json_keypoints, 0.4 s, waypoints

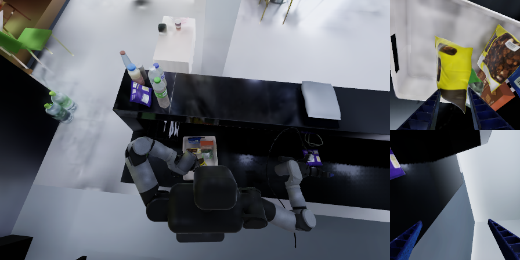R 157 -764 256, -1 -96 -27, -28 -26 93, 102. L 250 17 151, 17 -23 -96, 94 34 9, 45. Camera 54 54 1281, 36 -2 -93, -1 -100 1
{"right": {"points": [158.3, -648.7, 289.0, 173.8, -748.4, 199.7, 139.9, -780.0, 312.9]}, "left": {"points": [229.0, 44.2, 266.1, 280.4, 28.2, 154.0, 219.2, 5.8, 148.2]}}

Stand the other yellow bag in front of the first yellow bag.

{"right": {"points": [158.5, -648.6, 289.1, 173.7, -748.3, 199.4, 140.4, -780.0, 313.9]}, "left": {"points": [233.0, 42.5, 237.8, 312.6, 34.9, 143.0, 256.2, 37.3, 116.1]}}
